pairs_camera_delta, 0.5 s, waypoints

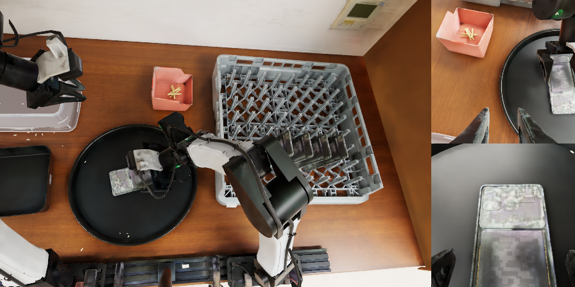R -207 89 729, -80 43 42, -30 -89 34, 92. L -303 -113 569, 52 13 85, 27 91 -31, 24. Camera 760, 15 -39 -91

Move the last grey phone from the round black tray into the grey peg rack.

R: position x=-4 y=+3 z=+12 rotation rx=+1.1 ry=-0.4 rz=-0.5 grip=-1 | L: position x=+0 y=+0 z=+0 rotation rx=+0.1 ry=+0.0 rz=+0.0 grip=+1
